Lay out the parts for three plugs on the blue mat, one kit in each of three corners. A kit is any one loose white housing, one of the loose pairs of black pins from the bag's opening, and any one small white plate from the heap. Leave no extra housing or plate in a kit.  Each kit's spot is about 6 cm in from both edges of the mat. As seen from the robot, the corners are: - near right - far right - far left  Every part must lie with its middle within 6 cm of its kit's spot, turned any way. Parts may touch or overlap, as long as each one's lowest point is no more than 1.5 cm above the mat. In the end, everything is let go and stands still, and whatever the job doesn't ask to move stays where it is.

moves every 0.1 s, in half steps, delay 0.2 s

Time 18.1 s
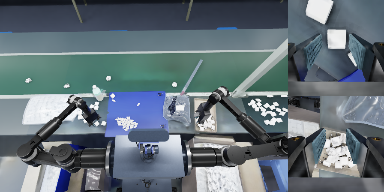C561 R596796360500600500489500599033 L396827364500600500574500567045

L500504500500500500477
L500502500500500500477
L500502500500500500484
L500500500500500500493
L500486500500500500493
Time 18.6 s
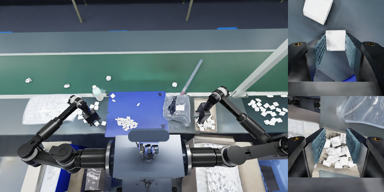C561 R596796360500600500489500599033 L396828364500600499574500567030

L500476500500500500493
L500464502
L500458500
L500474500
L500494500
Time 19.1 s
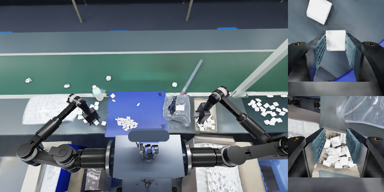C561 R596796360500600500489500599033 L396822364500600500574500567030

hold
hold
L504480500
L510460499500502498490
L542454495502506498490
L575454491502508498490
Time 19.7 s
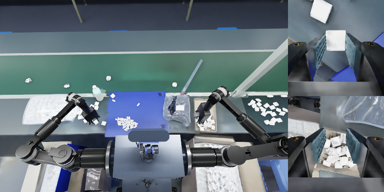C561 R596796360500600500489500599033 L398817364501600500575500567030

L603470487502508496490
L619486486502510496490
L625494485502512496490
L625498485502510496490
L625500485502510496490
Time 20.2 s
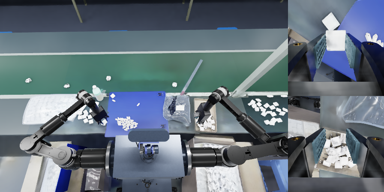C561 R596796360500600500489500599033 L424810360503600501579497562030

L628500483502512496490
L630500481502512496490
L630500481502512496490
L628500483502510496490
L626500483502510496490
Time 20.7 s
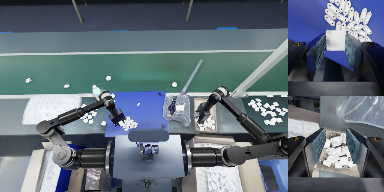C561 R596796360500600500489500599033 L458810356507600503584493554030

L628500481504512496490
L628500481504510496490
L628500481502510496490
L628498481502510498490
L628500481502510498490
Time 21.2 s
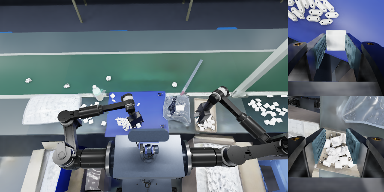C561 R596796360500600500489500599033 L491810353511599505587488547030

L624504479502510496490
L610516482504508496490
L599526483504508496490
L571540487502508498490
L547552489
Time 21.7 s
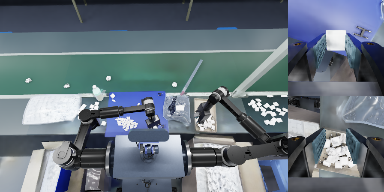C561 R596796360500600500489500599033 L522813349514599508590484540030

L525552494500502498490
L506546498
L500532500500502500514
L500520498500502500514
L500508498500500500512
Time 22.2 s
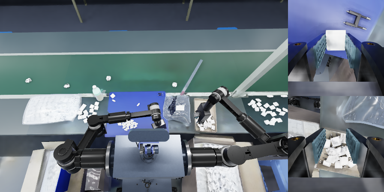C561 R596796360500600500489500599033 L528825347515599507592483537031

L500502500500500500505
hold
hold
L500480500498494496500
L502460500496488494500
L513442515491470483500
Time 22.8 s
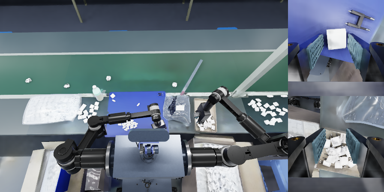C561 R596796360500600500489500599033 L528825347516598507591483538041

L522428532486450473500
L538442557478440468500
L553460578472436464500
L558480586466436466500
L562494587462438465500
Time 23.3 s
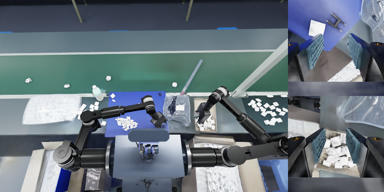C561 R596796360500600500489500599033 L537810358538593503557474578041

L555500578464444469500
L547502568466454476500
L539504551471466482500
L529506540477474484500
L519510521489486491500
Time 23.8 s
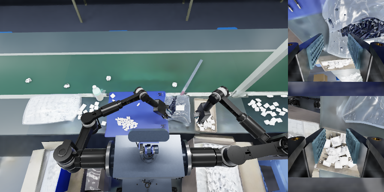C561 R596796360500600500489500599033 L550809379559580499509495599041

L508516507
L502510500
hold
hold
hold
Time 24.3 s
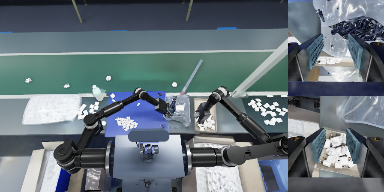C561 R596796360500600500489500599033 L553811381563578499502500600041

L514514499
L528526496
L527530494498498500500
L520532495
L510528497
L504522496
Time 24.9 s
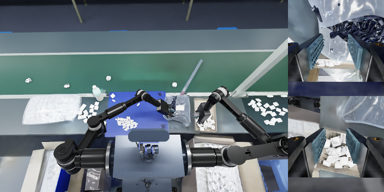C561 R596796360500600500489500599033 L558818381563578499501501600041

L500514500
L500508500
L500506500500500500472
L500504498500500500472
L500502498500500500480
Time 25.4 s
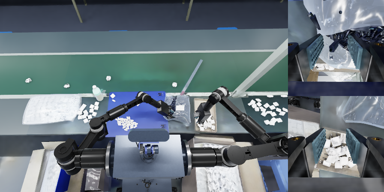C561 R596796360500600500489500599033 L558821381563578499501500600033

L500500500500500500491
L500486500500500500491
L500474500500500500491
L500464500
L500456500
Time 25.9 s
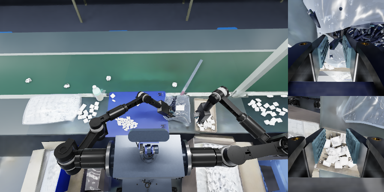C561 R596796360500600500489500599033 L559819380563578499502500600023

L500474502
L498494502
hold
hold
hold
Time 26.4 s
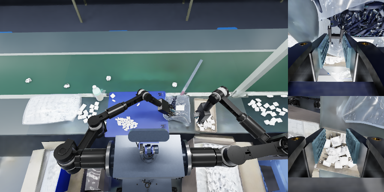C561 R596796360500600500489500599033 L559813381563578499501499600023

hold
L490488503
L479474507
L446476520500496500490
L413484534
L389494542500496500490
L379498544500494500490
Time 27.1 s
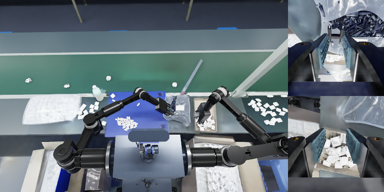C561 R596796360500600500489500599033 L548809383563577500500500600023

L374500549500494502490
L374500547500494500490
L374500545
L374500547500494500490
L374500547500492502490
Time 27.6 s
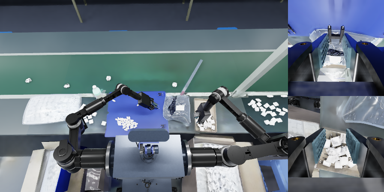C561 R596796360500600500489500599033 L515809396563577503496500600023

L374500547500494502490
L374502547500494500490
L374500545500494500490
L372500545500494500490
L376500545500494500490
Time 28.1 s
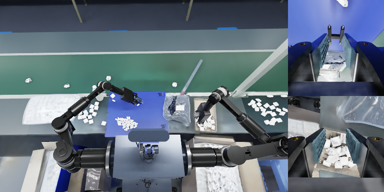C561 R596796360500600500489500599033 L482809407562578506491500600023

L376502545498494500490
L379502544498494500490
L389510540500494500490
L401520535500494500490
L426538527
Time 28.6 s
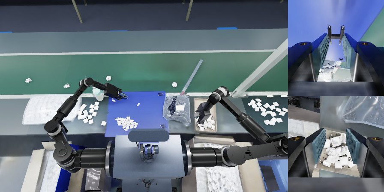C561 R596796360500600500489500599033 L450809419562578509487499599023

L447552518500496500490
L475552508
L492548503
L498532500500498498514
L500520498500498498512
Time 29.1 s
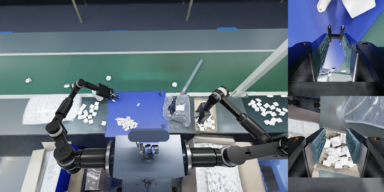C561 R596796360500600500489500599033 L437822423562578510484500599023

L500510500500500500510
hold
hold
hold
hold
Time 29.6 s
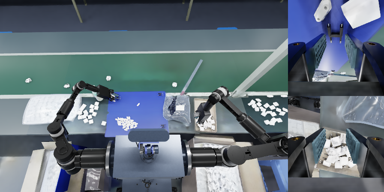C561 R596796360500600500489500599033 L437824423562578511483500599032

L498476498500502502500
L498452496
L488440475500508504515
L477436452502514506515
L459452421502516506511
L443472394500518506500
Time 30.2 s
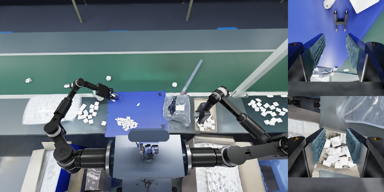C561 R596796360500600500489500599033 L436812418561579507490499599043

L436488381500518506500
L438496379501518508500
L438502379499518508500
L438504381500518506500
L445510396500516504500
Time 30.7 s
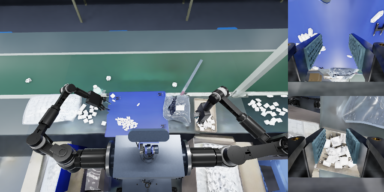C561 R596796360500600500489500599033 L421809387556583497508499600044

L454518411498512504500
L470532440498510504500
L480542465500508502500
L493538483
L498530496
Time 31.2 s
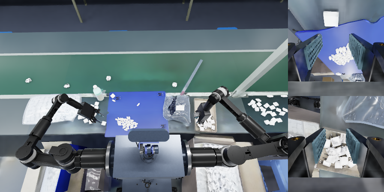C561 R596796360500600500489500599033 L411815366552584489521500598044

L500516500
hold
hold
hold
L500510498500502500500
